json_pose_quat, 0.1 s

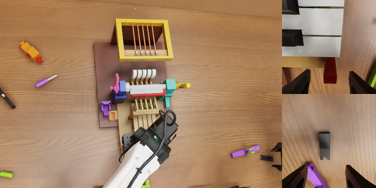R 131 -482 60, 1 2 -100, -98 20 -1, 51. L 174 56 79, 0 0 -100, -100 -6 0, 49. Camera 140 206 860, 27 -23 -93, -6 -97 23
{"right": {"position": [0.131, -0.482, 0.060], "rotation": [0.009, -0.631, 0.775, 0.004], "gripper": 0.051}, "left": {"position": [0.174, 0.056, 0.079], "rotation": [0.001, -0.726, 0.687, -0.001], "gripper": 0.049}}

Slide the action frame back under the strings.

{"right": {"gripper": 0.052}, "left": {"position": [0.174, 0.056, 0.071], "rotation": [0.001, -0.727, 0.687, 0.001], "gripper": 0.050}}
